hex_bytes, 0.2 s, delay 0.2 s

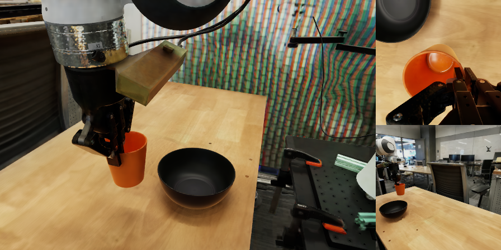R -105 244 347, 6 99 13, -28 15 -95, 6. Camera 407, 3 46 89, 100 -6 0

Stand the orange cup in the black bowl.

99A6978F980D7F87FAFFE
